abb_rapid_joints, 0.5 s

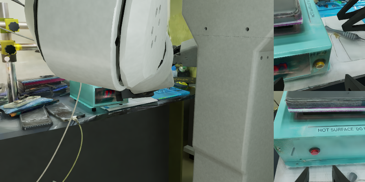R joints -8 -31 43 95 -10 -7 46, 429 49 68, 7 91 -42, 100 -8 1, 27. L joints -32 38 -32 -119 23 5 -31, 331 127 62, 89 -19 -42, -21 -98 0, 71. Camera -350 567 273, 79 -56 -25, -58 -82 0
T_ROB_R: MoveAbsJ [-8.5,-31.1,43.0,95.4,-10.0,-7.4,45.9], vmax, fine, tool0;
T_ROB_R: g_MoveTo 27.3;
T_ROB_L: MoveAbsJ [-31.5,37.8,-31.9,-119.5,22.9,4.6,-31.2], vmax, fine, tool0;
T_ROB_L: g_MoveTo 71.4;

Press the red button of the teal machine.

T_ROB_R: MoveAbsJ [-7.7,-33.5,41.6,97.3,-11.4,-8.0,46.8], vmax, fine, tool0;
T_ROB_R: g_MoveTo 44.6;
T_ROB_L: g_MoveTo 71.8;
